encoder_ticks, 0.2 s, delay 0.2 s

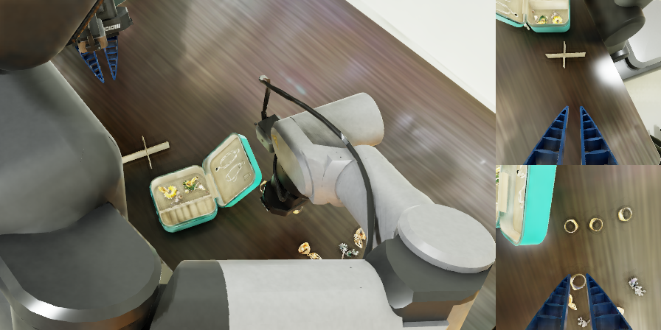R joints -71 -48 89 -98 110 -56 78, 335 -102 55, 2 13 -99, 100 -9 1, 20. L joints -14 74 -31 -105 -81 -69 4, 224 269 104, -18 -47 -86, -94 34 0, 15. Camera 32 -357 955, 28 35 -89, 78 -62 0
1238,1498,3065,931,3298,1409,2938,20,1892,2893,1694,851,1123,1265,2095,15

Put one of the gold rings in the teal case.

1230,1489,3117,776,3386,1374,2935,14,1892,2893,1694,851,1123,1265,2095,16
